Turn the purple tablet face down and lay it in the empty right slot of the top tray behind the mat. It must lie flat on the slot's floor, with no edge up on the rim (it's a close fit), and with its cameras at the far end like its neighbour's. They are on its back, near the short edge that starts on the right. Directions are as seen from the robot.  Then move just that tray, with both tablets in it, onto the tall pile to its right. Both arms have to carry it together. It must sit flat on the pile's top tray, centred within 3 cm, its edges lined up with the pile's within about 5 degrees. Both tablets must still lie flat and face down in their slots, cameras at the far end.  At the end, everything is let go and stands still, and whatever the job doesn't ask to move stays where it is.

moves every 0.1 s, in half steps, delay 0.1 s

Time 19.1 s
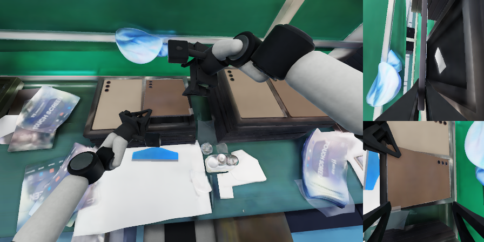C562 R510580325450583523495471595089e584529239 L483609317553523582507595470006e443565201

L498498510498500499505e514514498
L502512501490500498516
L506530492478500499509
L504530491475500498513
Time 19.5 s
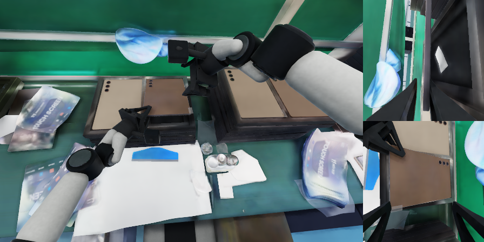C562 R510580325450583523495471595089e584529239 L483610319553527580507593464022e445566201

L499530493475500498507
L498530486477500498500
L496524480479500497500
L497516472487500499500
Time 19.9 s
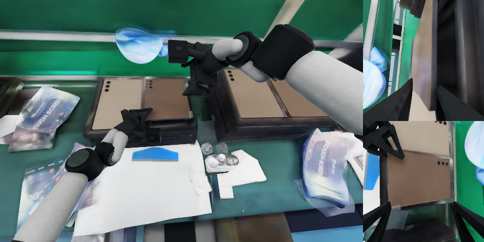C562 R510580325450583523495471595089e584529239 L483614317554537576509587452029e443566200

L498514466493500501500
L499514462
L498516460
L499514458
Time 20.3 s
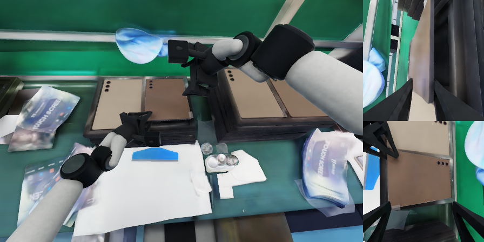C562 R510580325450583523495471595089e584529239 L483614312553538575508586450029e439565196

L500512456
L498508451
L495506452
L494512456
